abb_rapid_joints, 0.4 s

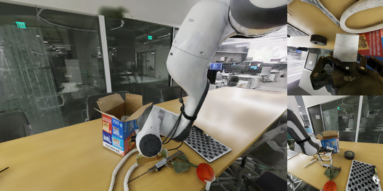R joints 33 32 -4 -124 -115 135 146, 605 203 109, 81 -29 -51, 26 96 -12, 83. Camera 65 431 531, 88 -38 -29, -41 -91 -3
MoveAbsJ [32.7,31.6,-3.8,-123.9,-115.2,135.1,145.6], vmax, fine, tool0;
g_MoveTo 83.4;

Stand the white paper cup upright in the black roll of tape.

MoveAbsJ [30.7,32.4,-5.7,-123.4,-112.5,130.1,149.3], vmax, fine, tool0;
g_MoveTo 83.1;
